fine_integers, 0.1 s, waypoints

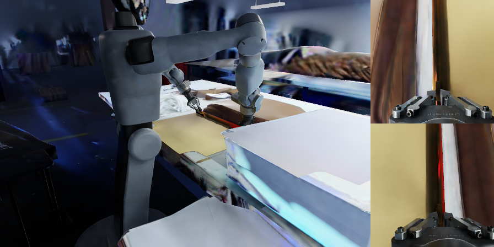R 566 -93 13, 35 41 -84, 90 9 42, 9. L 523 310 13, 44 -34 -83, -90 -8 -44, 9. Camera -261 -1042 515, 41 84 -34, 89 -45 -2
56579,-9266,1309,19227,23083,8891,911,52314,30980,1329,-20784,20842,-8851,908

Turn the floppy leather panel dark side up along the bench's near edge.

56579,-9266,7309,19288,23019,8775,0,52314,30980,7329,-20838,20892,-8691,0
